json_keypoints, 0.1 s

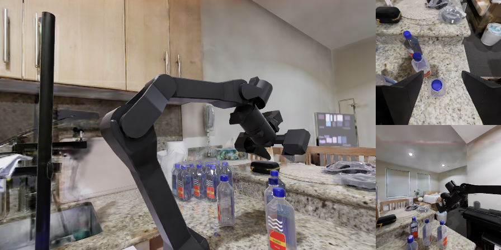R 337 3 268, 75 -1 -67, 0 -100 1, 63. Camera -161 -269 344, 57 82 5, 82 -57 -4
{"arm": {"points": [247.7, 4.2, 348.0, 337.0, 44.9, 267.5, 337.3, -38.0, 268.6]}}

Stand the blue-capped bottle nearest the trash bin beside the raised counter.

{"arm": {"points": [229.3, 12.0, 314.4, 311.8, 52.5, 227.6, 312.8, -27.0, 227.9]}}
